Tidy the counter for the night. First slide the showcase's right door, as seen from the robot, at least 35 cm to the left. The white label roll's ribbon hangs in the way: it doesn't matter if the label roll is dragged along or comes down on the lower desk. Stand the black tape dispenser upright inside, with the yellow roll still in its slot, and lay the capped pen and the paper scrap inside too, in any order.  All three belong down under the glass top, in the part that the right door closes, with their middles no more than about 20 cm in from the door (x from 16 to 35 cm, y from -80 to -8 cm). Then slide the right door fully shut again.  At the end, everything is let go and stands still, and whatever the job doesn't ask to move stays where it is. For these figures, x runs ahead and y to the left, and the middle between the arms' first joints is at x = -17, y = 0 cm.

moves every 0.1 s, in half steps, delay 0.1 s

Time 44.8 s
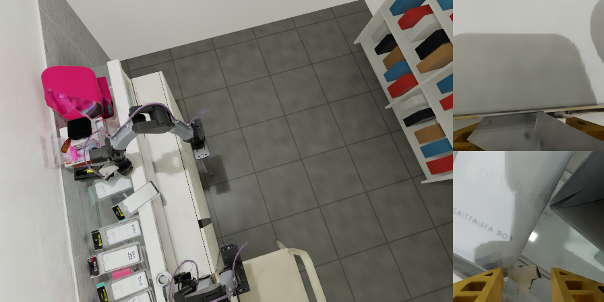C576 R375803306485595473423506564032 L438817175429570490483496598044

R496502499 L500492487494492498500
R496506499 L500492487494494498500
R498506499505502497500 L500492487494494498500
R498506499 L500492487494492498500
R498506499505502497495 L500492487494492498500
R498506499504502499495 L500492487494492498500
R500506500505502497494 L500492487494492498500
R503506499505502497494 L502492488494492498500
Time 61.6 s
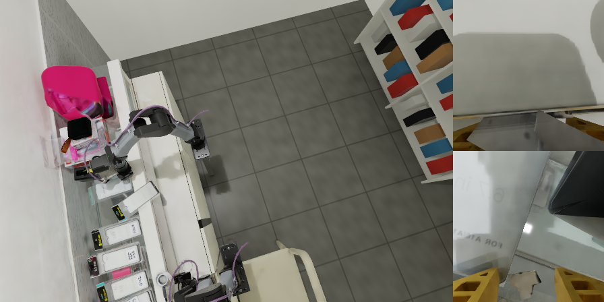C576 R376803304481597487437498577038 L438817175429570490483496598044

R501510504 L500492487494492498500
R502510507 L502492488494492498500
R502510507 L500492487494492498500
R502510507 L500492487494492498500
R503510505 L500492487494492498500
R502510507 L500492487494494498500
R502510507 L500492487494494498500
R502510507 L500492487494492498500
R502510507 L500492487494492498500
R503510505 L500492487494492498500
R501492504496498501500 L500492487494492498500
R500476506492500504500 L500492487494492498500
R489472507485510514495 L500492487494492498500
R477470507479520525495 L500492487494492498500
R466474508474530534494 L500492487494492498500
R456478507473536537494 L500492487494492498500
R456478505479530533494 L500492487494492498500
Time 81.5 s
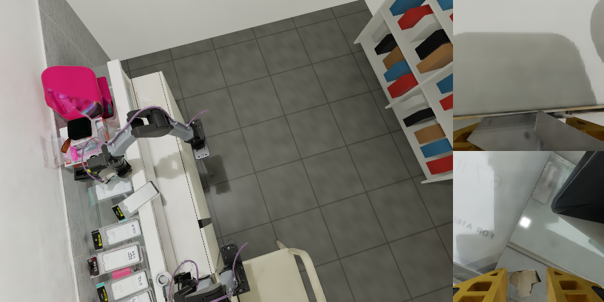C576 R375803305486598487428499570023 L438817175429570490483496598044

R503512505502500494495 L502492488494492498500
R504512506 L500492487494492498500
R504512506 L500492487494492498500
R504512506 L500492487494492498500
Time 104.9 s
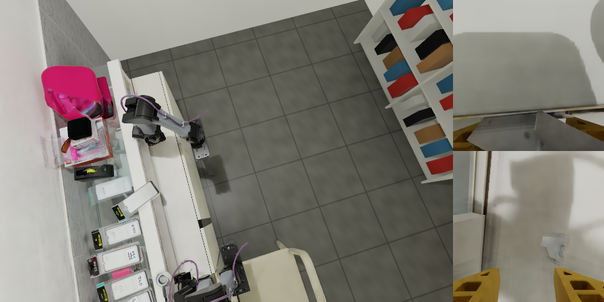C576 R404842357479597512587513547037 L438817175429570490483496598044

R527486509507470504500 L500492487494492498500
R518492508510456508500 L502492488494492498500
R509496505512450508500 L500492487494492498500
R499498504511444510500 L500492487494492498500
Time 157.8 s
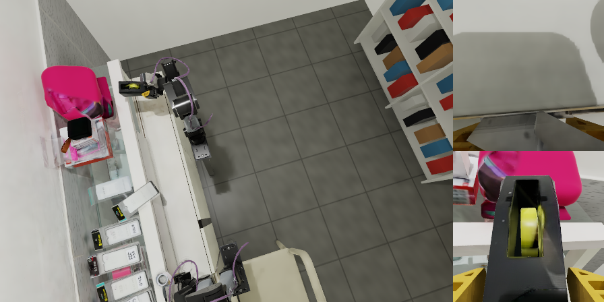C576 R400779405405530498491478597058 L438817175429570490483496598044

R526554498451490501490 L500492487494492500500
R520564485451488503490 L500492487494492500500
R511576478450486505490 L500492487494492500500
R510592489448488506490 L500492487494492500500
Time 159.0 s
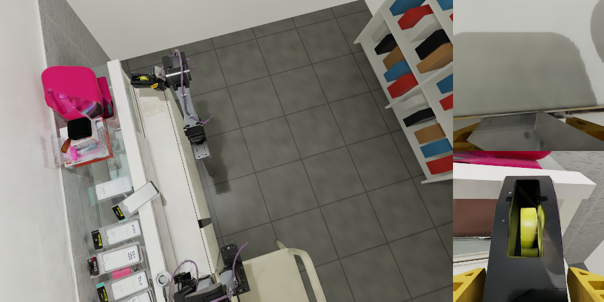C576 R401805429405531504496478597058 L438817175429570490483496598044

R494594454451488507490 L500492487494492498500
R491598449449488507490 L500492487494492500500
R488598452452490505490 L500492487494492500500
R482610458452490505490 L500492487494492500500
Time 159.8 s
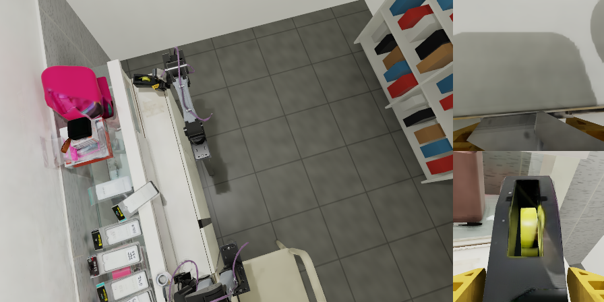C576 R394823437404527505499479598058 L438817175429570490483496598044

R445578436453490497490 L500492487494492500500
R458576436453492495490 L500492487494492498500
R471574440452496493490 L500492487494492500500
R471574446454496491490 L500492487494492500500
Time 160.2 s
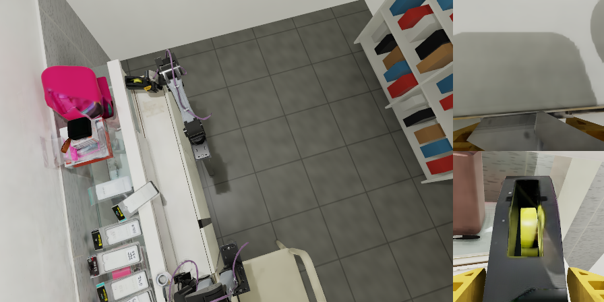C576 R384826436403524502497480598058 L438817175429570490483496598044

R476574446457496490490 L500492487494492500500
R479574441457494490490 L500492487494492500500
R488576439458494488490 L502492488494494498500
R491574444459494489490 L500492487494494500500
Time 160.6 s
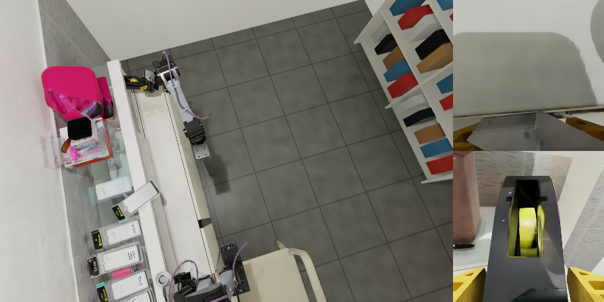C576 R378827436403523503498482598058 L438817175429570490483496598044

R493574445460494487490 L500492487494492500500
R495576446460494487490 L500492487494492500500
R494576448462494488490 L500492487494492500500
R498576449462496488490 L500492487494492498500
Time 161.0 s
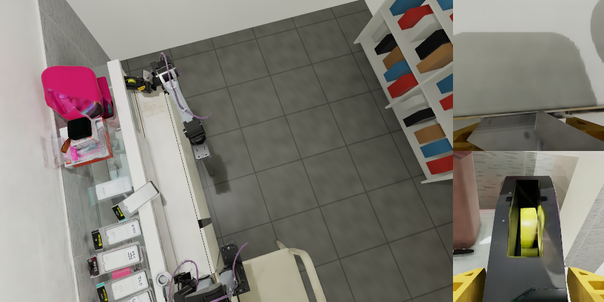C576 R375827436403523502498483599058 L438817175429570490483496598044

R503574451463496486490 L502492488494494500500
R508572450464496486490 L500492487494492500500
R510570451464496486490 L502492488494492498500
R512570451464496486490 L500492487494492500500
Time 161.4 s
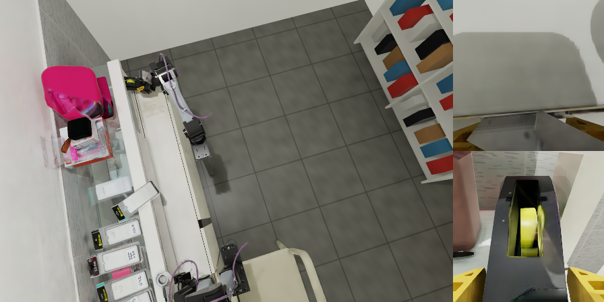C576 R374828435403523502498484599058 L438817175429570490483496598044

R512570451464496486490 L500492487494494500500
R511566453466494487490 L500492487494492498500
R509550461472494489490 L502492488494492498500
R507532471480496491490 L500492487494492500500
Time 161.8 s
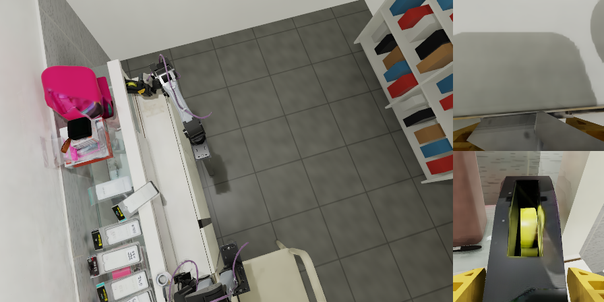C576 R375834432403526499497493600058 L438817175429570490483496598044

R507516479485496495490 L500492487494492500500
R507510485490496497490 L502492488494492500500
R506506487492496498490 L500492487494492498500
R506504487496496499490 L500492487494494500500
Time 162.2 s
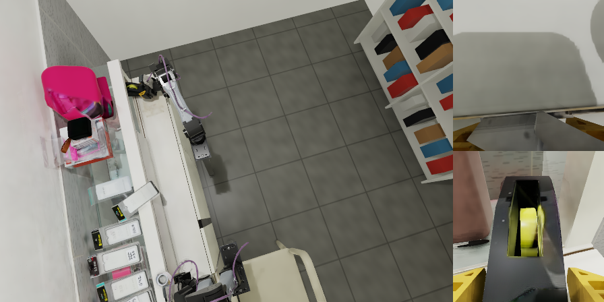C576 R375836431404528498497498600058 L438817175429570490483496598044

R503500490 L500492487494492500500
R502496494 L502492488494492500500
R500492500 L502492488494492498500
R499494502 L500492487494492500500
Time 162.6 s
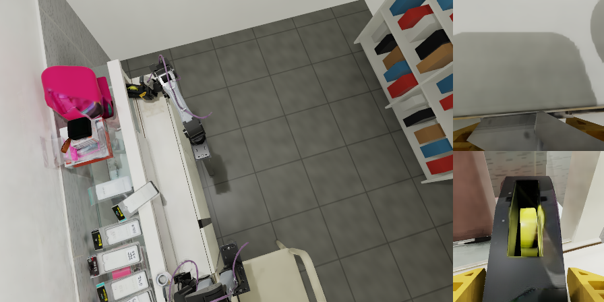C576 R376837429404529496496501600058 L438817175429570490483496598044

R499494502 L500492487494494500500
R499494504 L500492487494492500500
R501494504 L500492487494492500500
R477500501 L500492487494494500500
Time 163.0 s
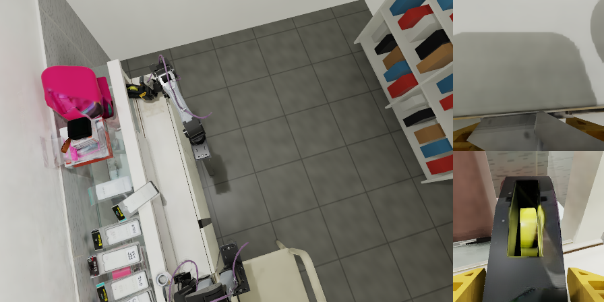C576 R376837429404529496495500600058 L438817175429570490483496598044

R453508497 L500492487494492500500
R430512494 L502492488494492500500
R415520496 L500492487494492500500
R416524500500508500490 L500492487494494500500
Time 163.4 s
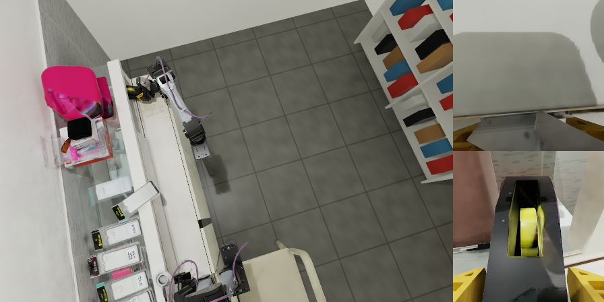C576 R368838426404528491491499600058 L438817175429570490483496598044

R422524508500512500490 L500492487494492500500
R427520518500514500490 L500492487494492500500
R426514522503516499490 L500492487494492500500
R425508524503516499490 L500492487494494500500
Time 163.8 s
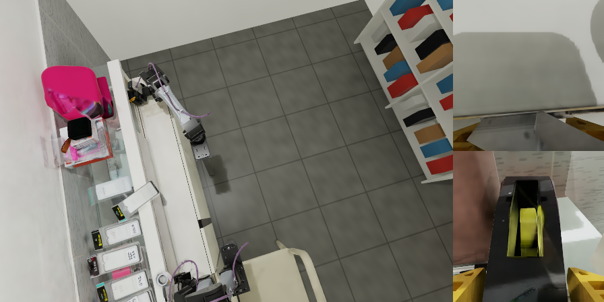C576 R357841423405528490489499599058 L438817175429570490483496598044

R426506522501514498490 L500492487494492500500
R428510521499514496490 L500492487494492500500
R436514521497516495490 L500492487494492500500
R449514521497516495490 L500492487494492500500
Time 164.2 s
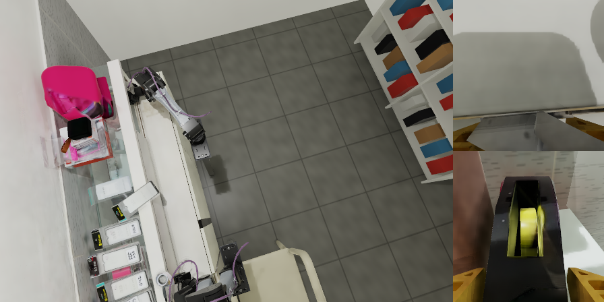C576 R346841423405528490489498599058 L438817175429570490483496598044

R463524524497516495490 L500492487494494500500
R473528525500516494490 L500492487494492500500
R477530526500516494490 L500492487494492500500
R482522524501514496490 L500492487494492500500
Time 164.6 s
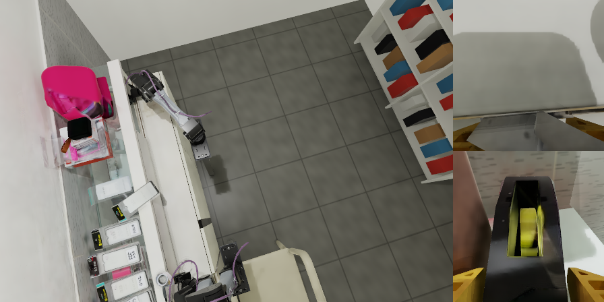C576 R343845423406531490490500599058 L438817175429570490483496598044

R480516523503512497490 L502492488494494500500
R482512522504512499490 L502492488494492500500
R482516522504512499490 L500492487494494498500
R486522518505512497490 L500492487494492500500
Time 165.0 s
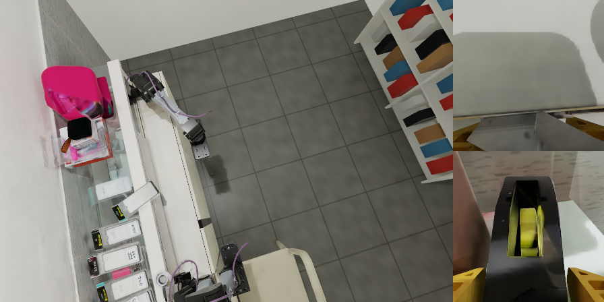C576 R342846423406532491490501600058 L438817175429570490483496598044

R486524518505512497490 L500492487494492500500
R489524515504512495490 L500492487494492500500
R491524514502512494490 L500492487494492500500
R491524514502512494490 L502492488494492498500
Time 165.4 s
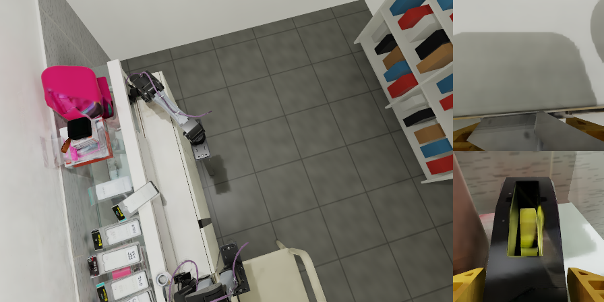C576 R341846424405531491490500600058 L438817175429570490483496598044

R491524514502512494490 L502492488494492500500
R491524514502512494490 L500492487494492500500
R494524513502512494490 L502492488494494498500
R499524510500512494514 L500492487494494500500
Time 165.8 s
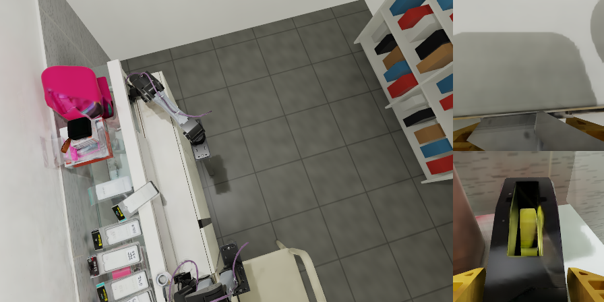C576 R340846425405531492491498600058 L438817175429570490483496598044

R503522505498510493514 L500492487494492500500
R503522505498510493513 L500492487494492500500
R506526496496506492500 L500492487494492500500
R509526497496504494500 L500492487494492500500
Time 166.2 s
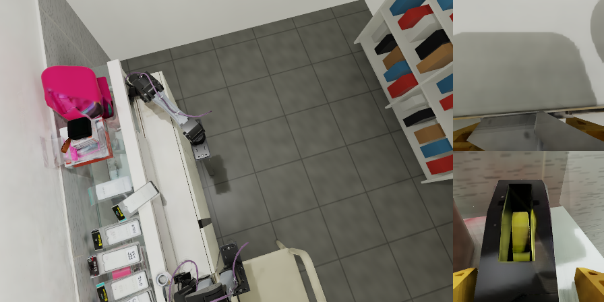C576 R339846426405531496495496600070 L438817175429570490483496598044

R512524495494502494500 L500492487494492498500
R512522495494500494500 L502492488494494498500
R510518495494500494500 L500492487494492500500
R508512496495500496500 L500492487494492500500
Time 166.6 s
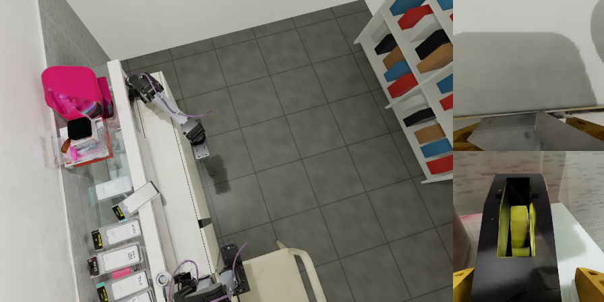C576 R339848426405532497496496600070 L438817175429570490483496598044

R508510496495498496500 L500492487494492500500
R508510496495498496500 L500492487494492500500
R508508496 L500492487494492500500
R506506496 L500492487494492500500
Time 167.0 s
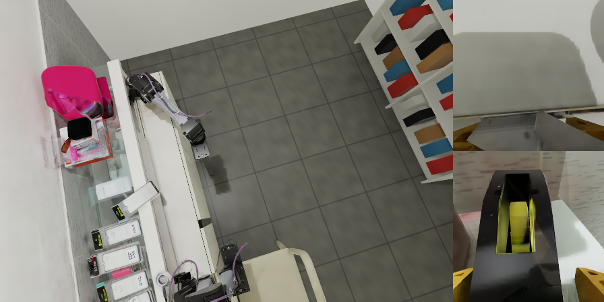C576 R339849426406533497496497600070 L438817175429570490483496598044

R506504496 L500492487494492500500
R504502495 L500492487494492500500
R502502494 L500492487494492500500
R502502492 L500492487494492500500
R502502494 L500492487494492500500
R502502494 L502492488494492498500
R502502494 L502492488494492500500
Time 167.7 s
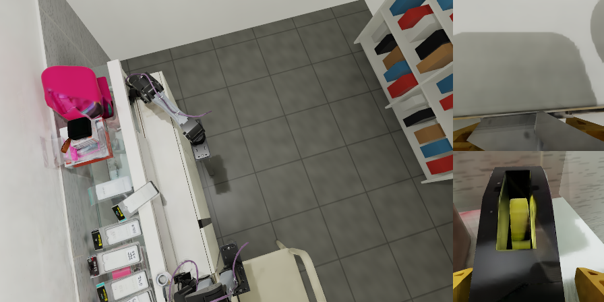C576 R339849426406533497496498600070 L438817175429570490483496598044

R502502494 L500492487494492500500
R501502496 L500492487494492500500
R501502496 L500492487494492500500
L500492487494492500500
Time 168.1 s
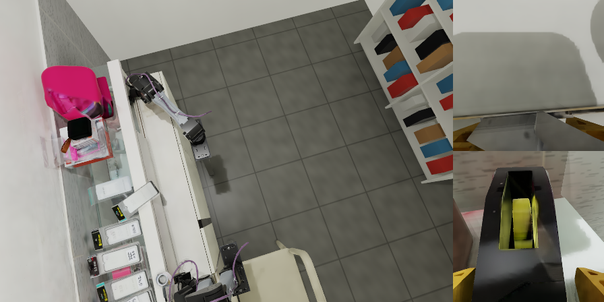C576 R340849425406533495494498600070 L438817175429570490483496598044

L500492487494492500500
L500492487494492500500
L500492487494494500500
L500492487494492500500
L502492488494492500500
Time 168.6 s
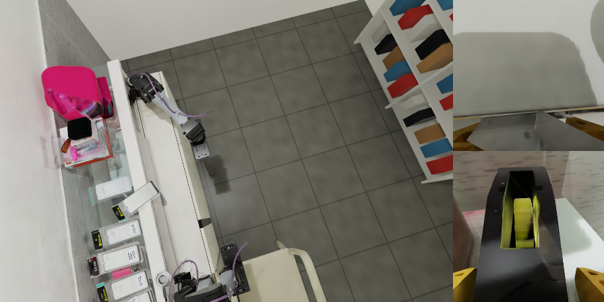C576 R340849425406533495494498600070 L438817175429570490483496598044

L502492488494494498500
L500492487494492500500
R528492503 L500492487494492500500
R557480506 L502492488494492500500
R576470506 L500492487494492500500
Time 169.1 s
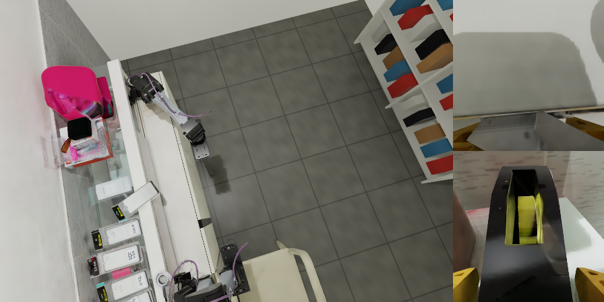C576 R343849423406534495494498600070 L438817175429570490483496598044

R557466519 L500492487494492500500
R558462523 L500492487494494500500
R559458526504502506500 L500492487494492500500
R575454529506502506500 L500492487494492500500
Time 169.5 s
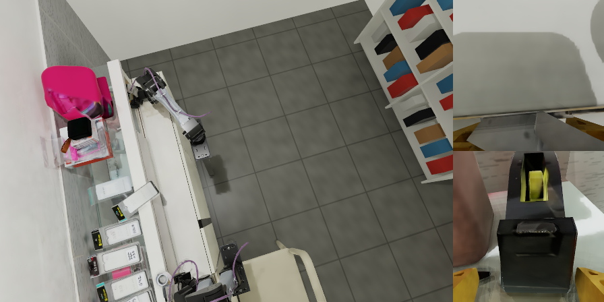C576 R355849422407536493493502600070 L438817175429570490483496598044

R555454533508504507500 L502492488494494500500
R554448534511502510507 L500492487494492500500
R555442531513502511507 L500492487494492500500
R563438527514500509500 L500492487494492500500
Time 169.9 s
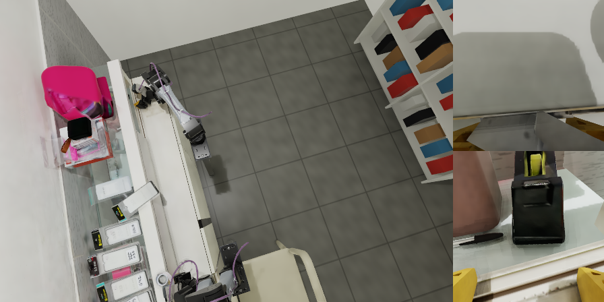C576 R367849421407537493495506600076 L438817175429570490483496598044

R548438534516500509500 L500492487494492500500
R548404534520492502509 L500492487494494500500
R551370529523484495509 L500492487494492500500
R532374530524484497505 L500492487494492500500
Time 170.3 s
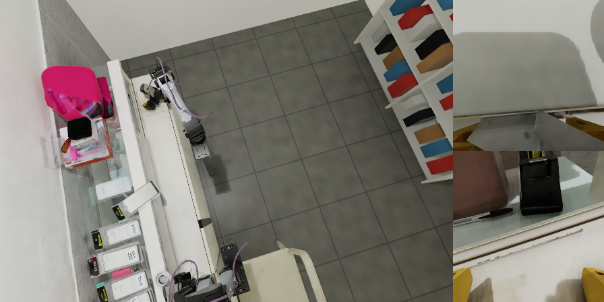C576 R380844420410542491495511599085 L438817175429570490483496598044

R509402537526488504500 L500492487494492500500
R496454520520490504500 L500492487494492500500
R498484508510492503500 L502492488494492500500
R494480511511494506500 L500492487494492500500
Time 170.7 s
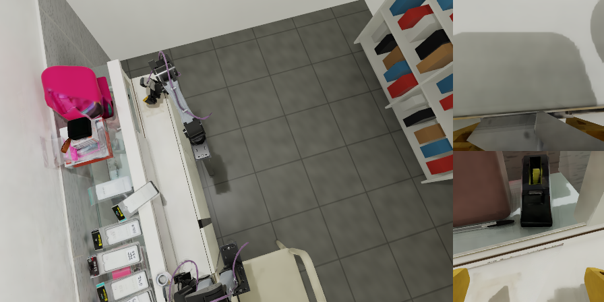C576 R382835423410543491492504600085 L438817175429570490483496598044

R491474516513496506500 L500492487494492500500
R490474518513496506500 L500492487494492500500
R490474518511498506500 L500492487494492500500
R490476518509498505500 L500492487494494500500
